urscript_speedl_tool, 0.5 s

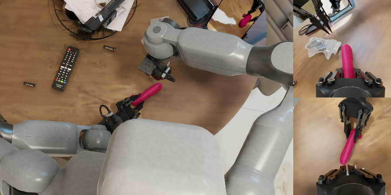R 35 1240 378, 0 100 -6, -85 3 53, 8. L -22 1320 326, 48 59 65, 47 45 -76, 29. Camera 1345, 0 97 24, 100 0 0

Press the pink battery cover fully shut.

speedl(in_tool([0.000, 0.000, 0.000, 0.00, 0.00, 0.00]), a=5) # right
rq_move(236) # right
speedl(in_tool([-0.005, 0.002, 0.005, 0.01, 0.01, 0.02]), a=5) # left
rq_move(254) # left
